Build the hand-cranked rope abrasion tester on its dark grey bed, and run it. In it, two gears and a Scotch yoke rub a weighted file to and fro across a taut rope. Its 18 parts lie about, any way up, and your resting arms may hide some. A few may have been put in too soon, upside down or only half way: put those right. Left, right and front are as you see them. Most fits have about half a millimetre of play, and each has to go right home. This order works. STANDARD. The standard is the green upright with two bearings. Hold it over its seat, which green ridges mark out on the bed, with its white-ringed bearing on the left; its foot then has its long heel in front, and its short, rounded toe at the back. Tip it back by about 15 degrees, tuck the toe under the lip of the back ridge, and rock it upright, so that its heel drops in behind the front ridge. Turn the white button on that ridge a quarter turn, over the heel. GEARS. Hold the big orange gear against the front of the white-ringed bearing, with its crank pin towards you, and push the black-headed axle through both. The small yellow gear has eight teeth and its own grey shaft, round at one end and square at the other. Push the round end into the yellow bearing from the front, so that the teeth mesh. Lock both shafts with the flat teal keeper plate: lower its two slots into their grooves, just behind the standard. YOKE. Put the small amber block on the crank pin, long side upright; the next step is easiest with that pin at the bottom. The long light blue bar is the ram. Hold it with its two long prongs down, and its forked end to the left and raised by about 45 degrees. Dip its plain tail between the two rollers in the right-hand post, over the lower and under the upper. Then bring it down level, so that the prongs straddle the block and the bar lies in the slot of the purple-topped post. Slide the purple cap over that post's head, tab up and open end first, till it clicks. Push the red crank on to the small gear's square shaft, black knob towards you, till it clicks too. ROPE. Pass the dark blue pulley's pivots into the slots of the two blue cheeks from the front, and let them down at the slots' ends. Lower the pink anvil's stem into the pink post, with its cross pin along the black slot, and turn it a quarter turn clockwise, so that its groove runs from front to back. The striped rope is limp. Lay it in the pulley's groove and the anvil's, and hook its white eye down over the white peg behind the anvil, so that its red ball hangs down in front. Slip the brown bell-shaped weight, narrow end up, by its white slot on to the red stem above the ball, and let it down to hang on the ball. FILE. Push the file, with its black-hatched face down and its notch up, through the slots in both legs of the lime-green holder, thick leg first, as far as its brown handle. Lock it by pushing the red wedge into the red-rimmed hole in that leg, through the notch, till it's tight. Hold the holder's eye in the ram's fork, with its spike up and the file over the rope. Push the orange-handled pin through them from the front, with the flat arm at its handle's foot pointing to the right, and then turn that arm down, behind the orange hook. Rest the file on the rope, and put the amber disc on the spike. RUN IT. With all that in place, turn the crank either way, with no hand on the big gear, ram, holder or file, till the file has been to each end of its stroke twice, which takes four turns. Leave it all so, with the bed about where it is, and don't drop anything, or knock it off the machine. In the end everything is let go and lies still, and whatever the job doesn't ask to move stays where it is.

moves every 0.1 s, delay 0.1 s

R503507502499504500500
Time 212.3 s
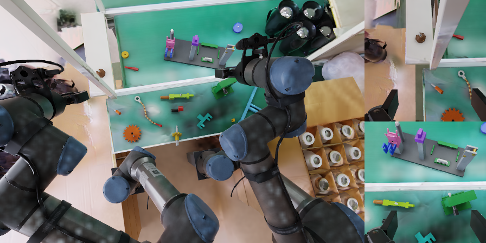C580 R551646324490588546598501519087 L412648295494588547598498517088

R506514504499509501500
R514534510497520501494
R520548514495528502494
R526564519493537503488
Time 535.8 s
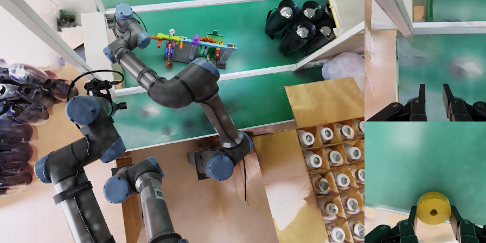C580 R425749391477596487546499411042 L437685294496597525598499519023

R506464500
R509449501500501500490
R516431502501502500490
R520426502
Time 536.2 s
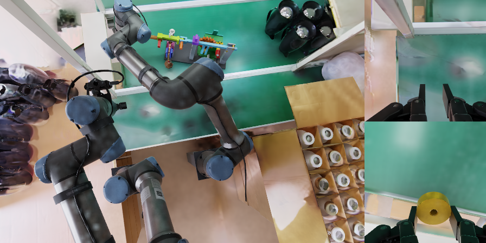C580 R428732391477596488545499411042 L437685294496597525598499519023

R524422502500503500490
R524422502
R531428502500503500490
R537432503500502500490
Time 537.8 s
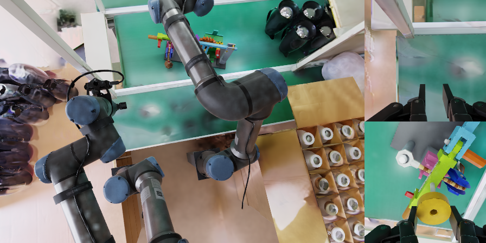C580 R493694397476597489540500408042 L437685294496597525598499519023

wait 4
R499504500
R499508500
R499510500499500499490
R499511500
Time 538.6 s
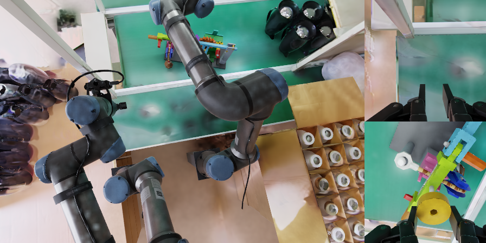C580 R493695397476597489540500408042 L437685294496597525598499519023

R499509500
R500508500
R500507500
R500507500
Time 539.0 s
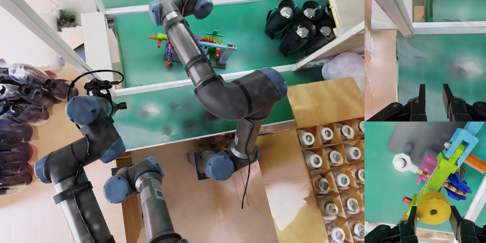C580 R493697397477597489540499408042 L437685294496597525598499519023

R500507500
R500508500
R500510500
R500512500
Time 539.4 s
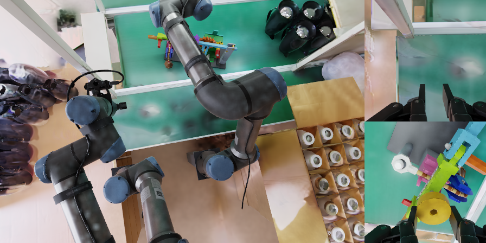C580 R493699397477597489540499408042 L437685294496597525598499519023

R500514500
R500514500
R500511500
R500509500
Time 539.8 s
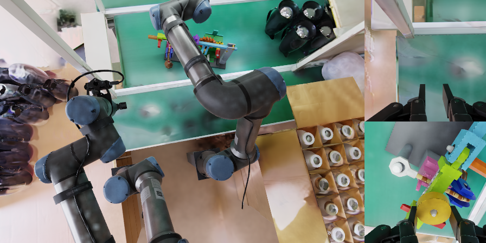C580 R493703397477597489540499408042 L437685294496597525598499519023

R500509500
R500509500
R500507500
R500505500
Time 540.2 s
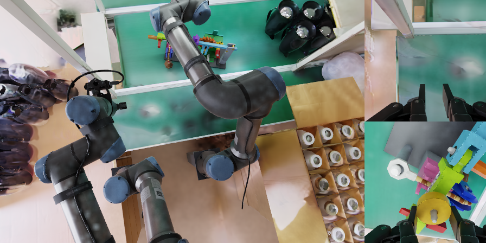C580 R493705397477597489540499408042 L437685294496597525598499519023

R500504500
R500503500
R500503500
R500503500
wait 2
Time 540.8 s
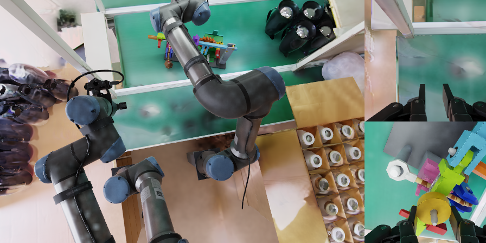C580 R493706397477597489540499408042 L437685294496597525598499519023

hold
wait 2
R500500500500500500518
R500500500500500500518
R500500500500500500518
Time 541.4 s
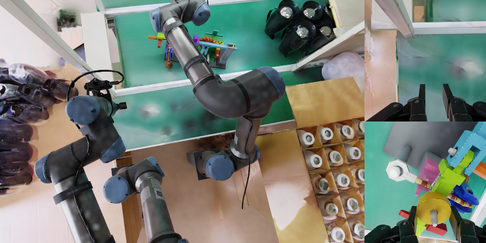C580 R493706397477597489540499408046 L437685294496597525598499519023

R500500500500500500514
hold
hold
hold
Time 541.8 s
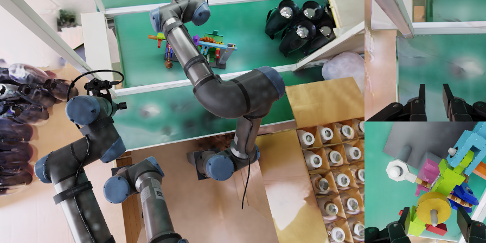C580 R493706397477597489540499408060 L437685294496597525598499519023

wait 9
R501493501
R503486502
R508474502
R513467502502498499500
R523472495506494497500
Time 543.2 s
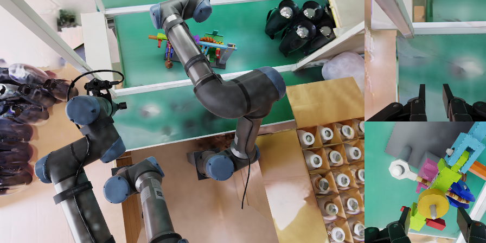C580 R495699397477597488540498408060 L437685294496597525598499519023

R530484489510490494500
R546499477516484490500
R555506471520480487500
R564513466525476484500
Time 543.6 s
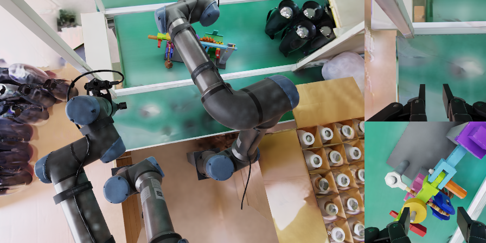C580 R510697391489599503556508418060 L437685294496597525598499519023

R566514468527476482500
R568516469529475480500
R567517470529476479500
R567520471530475479500
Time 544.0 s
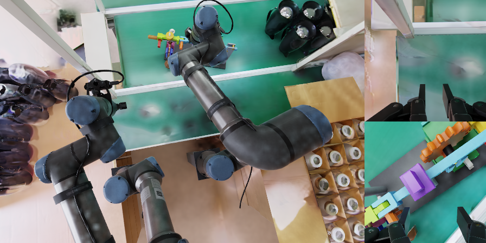C580 R534704380506593537581516444060 L437685294496597525598499519023

R567520471530475479500
R563524474527477481492
R558527477523479482492
R544530484516484487485
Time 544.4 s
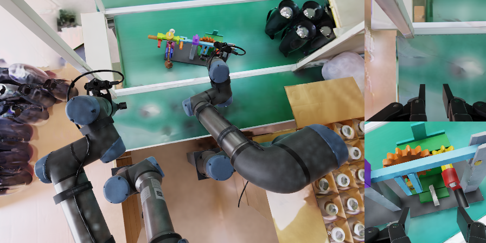C580 R557712370511572569597509476052 L437685294496597525598499519023

R534530488510488489492
R520522494505493494490
R514515496503495495500
R506506499502498498500
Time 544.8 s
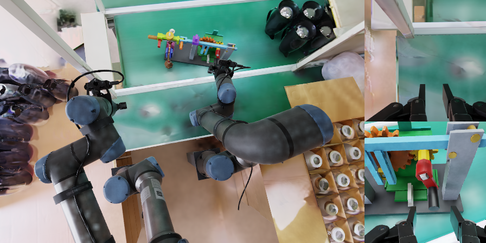C580 R566721367509563577599501488042 L437685294496597525598499519023

R503503499
hold
hold
hold
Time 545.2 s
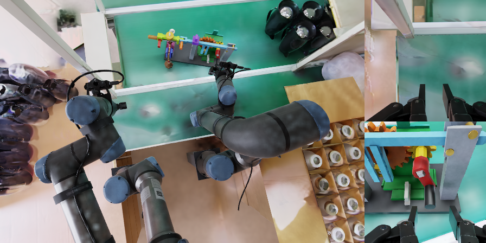C580 R567722367509563577599500488042 L437685294496597525598499519023

hold
R500505507
R500511513
R500516520
R501517521
R501516520
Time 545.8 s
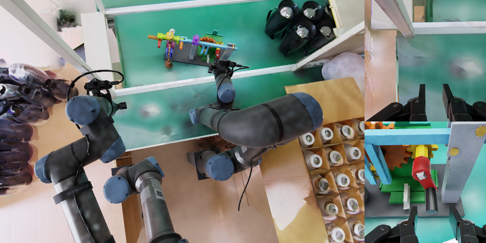C580 R567726373509563577599500488042 L437685294496597525598499519023

R502514517
R502511513
R502509511
R500505506499499500460
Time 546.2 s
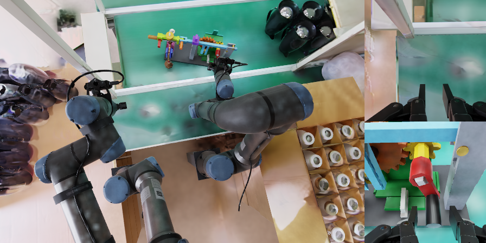C580 R568731378509563577599500488042 L437685294496597525598499519023

R500502503499500500460
R500500500500500500460
R500499501501500500474
R500499501500500500480
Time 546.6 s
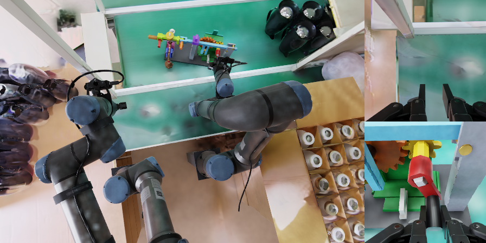C580 R568731379509563577599500488019 L437685294496597525598499519023

R499500500500500500480
R500499500500500500480
hold
hold
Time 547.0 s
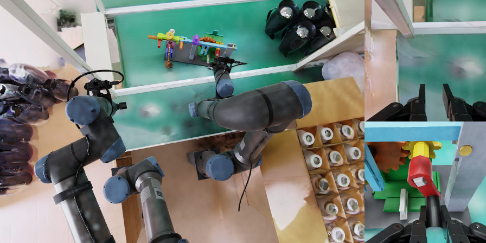C580 R568731379509563577599500489019 L437685294496597525598499519023

hold
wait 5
R504499500
R507498499
R512494498
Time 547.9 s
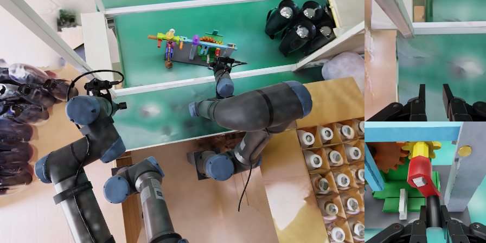C580 R569731379509563577599500489019 L437685294496597525598499519023

R514489498
R514485498
R512483498
R507481499
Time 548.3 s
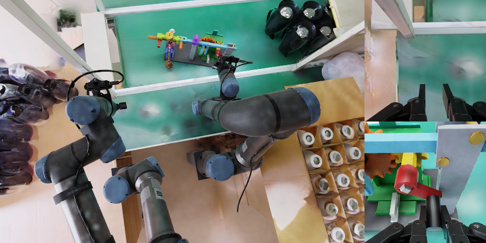C580 R573726378509563577599500489019 L437685294496597525598499519023

R504479500
R499479500
R497479501
R492481501
